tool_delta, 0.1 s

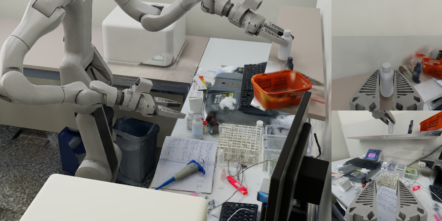R 53 1033 1664, 92 35 20, 22 0 -98, 73. L 453 760 1722, 82 28 -51, -53 0 -85, 49. Base. Camera 1256, 0 53 85, 100 0 0

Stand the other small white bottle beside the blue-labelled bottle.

R500500500500500500501 L503500490500501500494 B500500500
